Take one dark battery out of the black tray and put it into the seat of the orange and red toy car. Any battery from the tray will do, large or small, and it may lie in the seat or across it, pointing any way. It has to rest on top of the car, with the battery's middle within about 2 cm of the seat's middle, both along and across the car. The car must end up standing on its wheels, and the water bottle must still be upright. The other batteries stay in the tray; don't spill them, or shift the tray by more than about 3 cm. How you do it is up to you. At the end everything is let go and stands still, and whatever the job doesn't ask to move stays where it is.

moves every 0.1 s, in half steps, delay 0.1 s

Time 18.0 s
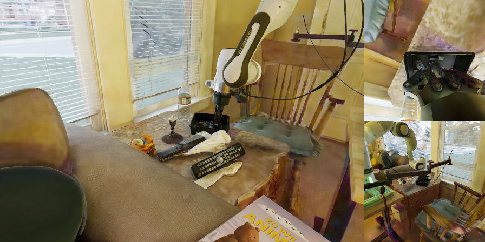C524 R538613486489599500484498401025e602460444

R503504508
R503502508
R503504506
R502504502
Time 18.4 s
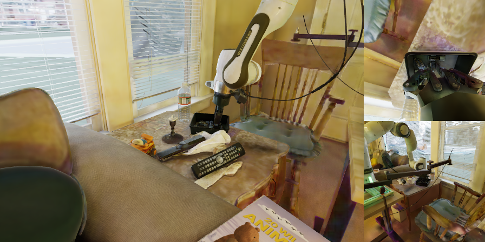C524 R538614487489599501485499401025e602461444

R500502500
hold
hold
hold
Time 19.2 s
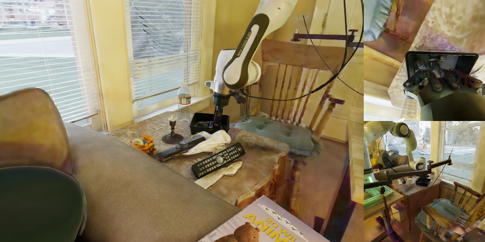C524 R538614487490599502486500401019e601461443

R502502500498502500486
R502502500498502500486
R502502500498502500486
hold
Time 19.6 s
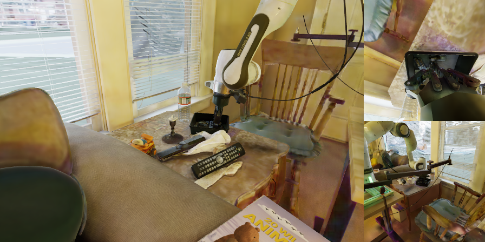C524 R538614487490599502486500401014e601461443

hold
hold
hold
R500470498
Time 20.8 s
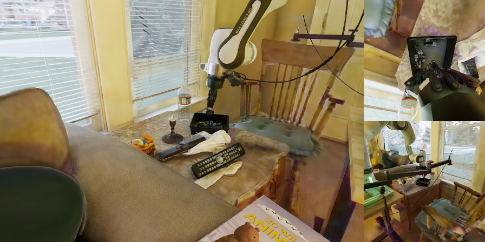C524 R528592484489599503479501402014e602447436

R446432422498512498490
R440446423498512498490
R436454426498512498490
R431460432498512498490
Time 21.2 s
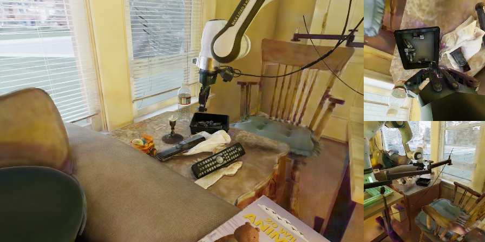C524 R518587474490599503474500403014e598444430

R426464435498512498490
R424468437498512498490
R420474436500512498490
R442482453500510500490
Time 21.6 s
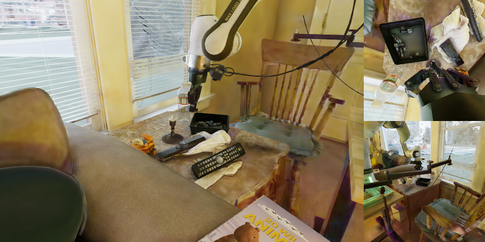C524 R507584465491599504469501405014e594445424

R440486453498510500490
R436486451498510500490
R425484445498512500490
R440484455498508500490
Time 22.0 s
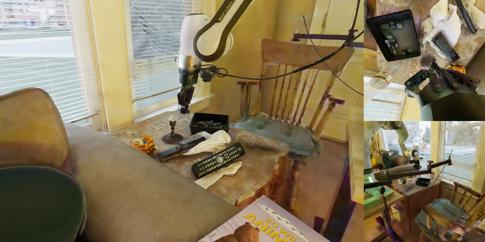C524 R499584459490599504465501406014e590447420

R434484450498508500490
R431484448498510500490
R420482440498512500490
R436484451498510500490
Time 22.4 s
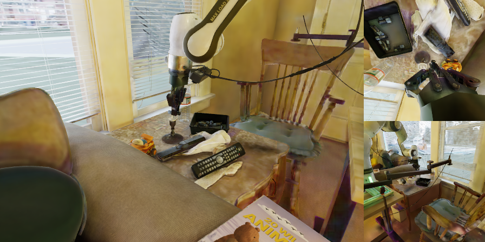C524 R492583453491599505462501408014e587450417

R433486446498508500490
R429486446498510500490
R420486440498510500490
R412498435498510500490
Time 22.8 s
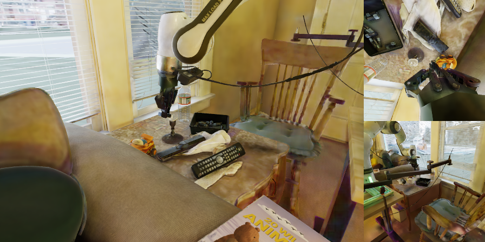C524 R482583446491599505457501410014e583456412

R412512433498510500490
R418522438498510500490
R434520452498506500490
R448524464
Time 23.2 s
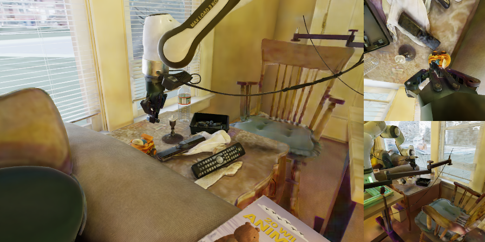C524 R473586439492599506454502411014e580464408

R461524474
R469522479
R474518480
R477512479
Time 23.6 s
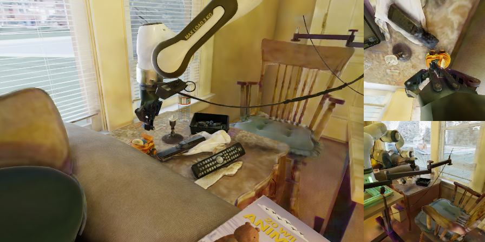C524 R469592437492599506453502412014e578474407

R477506477
R479502475
R479500475
R481500475
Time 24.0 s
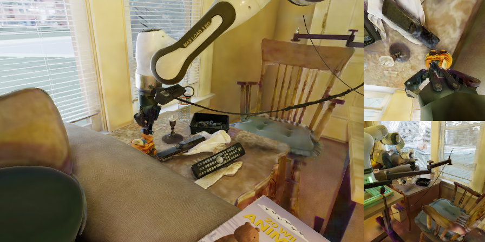C524 R468596437492599506453502412014e577479407

R481496475
R483492475
R485486478
R487482478
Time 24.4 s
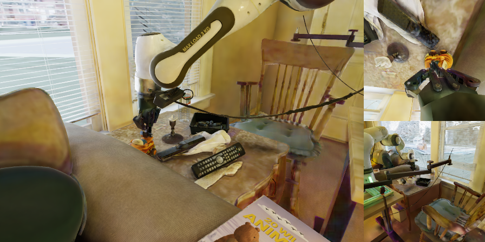C524 R467598437492599506453502412014e577481407

R487480478
R489480478
R491482481
R496488487
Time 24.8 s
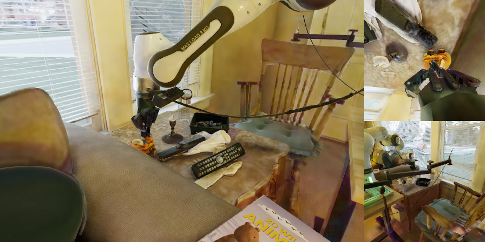C524 R466597435492599506452501412014e577482406

R501492494
R504496501
R506496503
R504496503
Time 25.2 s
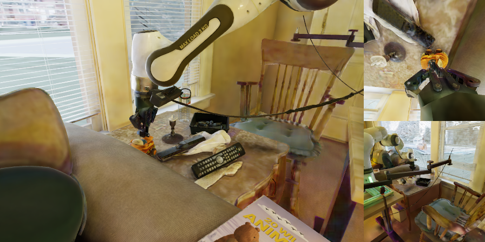C524 R465596434492599506452501412014e577482405

R504496501
R504496501
R504498501
R504498499
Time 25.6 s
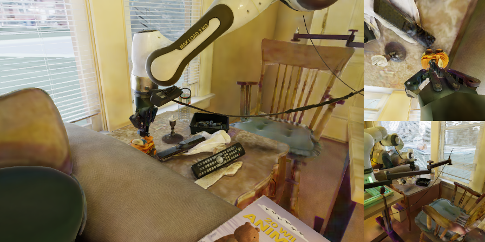C524 R465596434492599506453501412014e577481405

hold
R504500499
R504500501
hold
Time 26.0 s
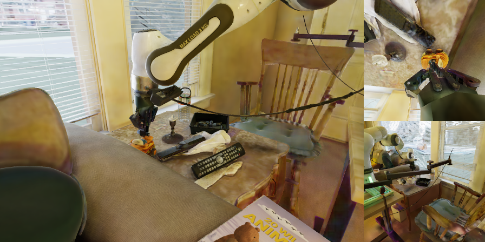C524 R466596434492600506453501412014e577481405

hold
hold
hold
R499500496
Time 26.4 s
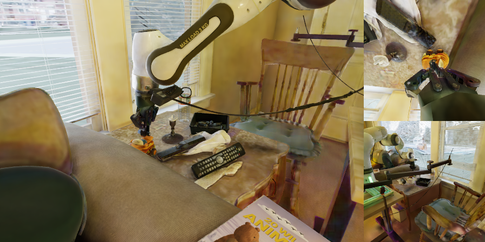C524 R466596434492600505453501412014e577481405

R499502496
hold
hold
hold
hold
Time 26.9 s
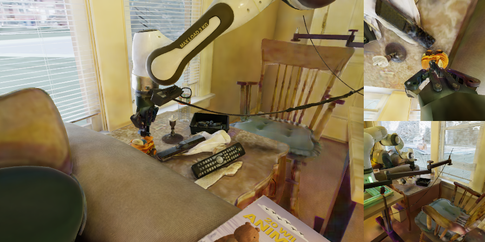C524 R466596434492600505453501412014e577481405

hold
R490506501500494502490
R484510500500490502490
R480514501500486502490
R479520503500490502490
R481526503502494502490
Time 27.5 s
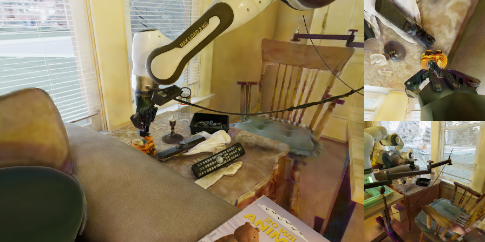C524 R465596433492600504457500410014e577481406

R485532506
R487534504
R487530504
R485522506
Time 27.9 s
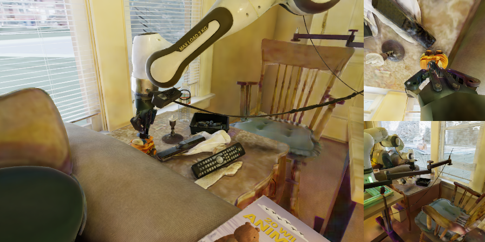C524 R465598433492600503458500409014e577484406

R485516506
R485512506
R487512506
R487512504
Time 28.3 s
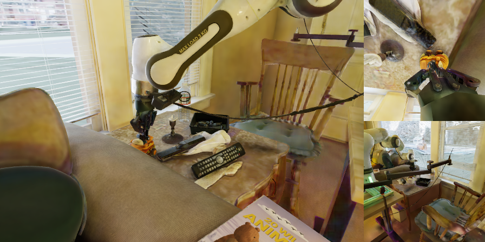C524 R465600433491600503458500409014e577486406

R487508506
R483498506
R483492506
R487492506
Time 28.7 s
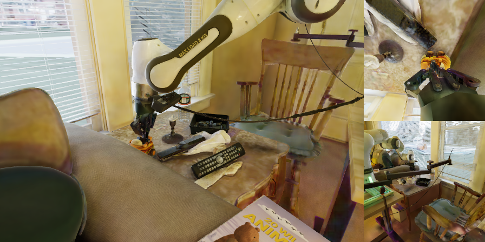C524 R465602433492600503458500409014e577489406

R489492505
R493492505
R495492503
R497492504
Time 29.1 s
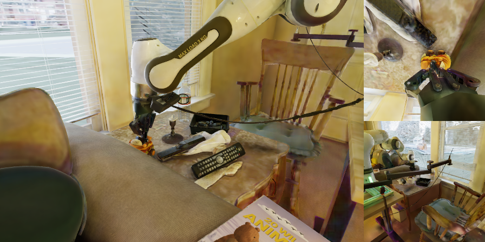C524 R464602433491599504459500409014e577490406

R498492502
R500494500
hold
hold
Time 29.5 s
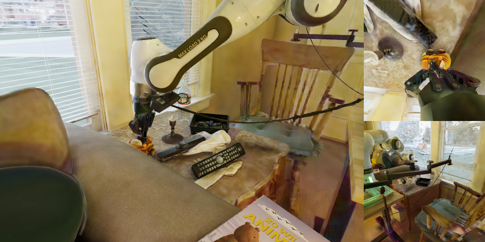C524 R463601434490599504459500409014e577490406

hold
hold
hold
hold
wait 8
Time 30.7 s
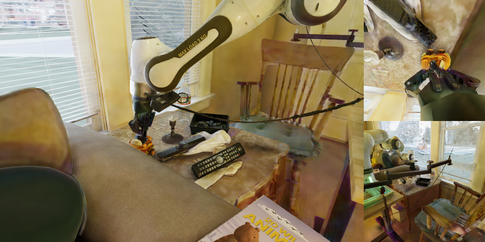C524 R463601434491599504459500409014e577490406

hold
hold
hold
hold
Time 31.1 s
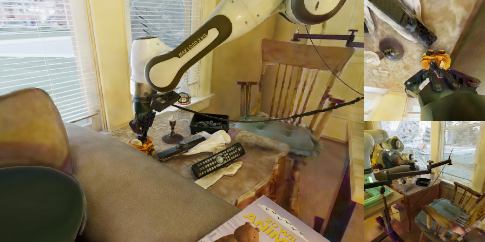C524 R464601434491600504459500409014e577489406

hold
R498500500500500500514
R498500500500500500506
R498500500500500500506
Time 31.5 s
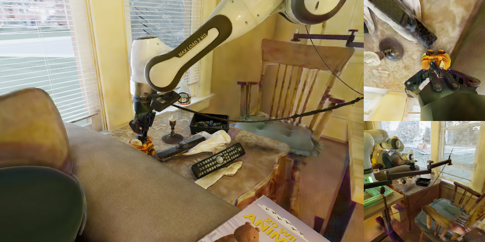C524 R464601433491600504458500409021e577489406

hold
hold
hold
hold
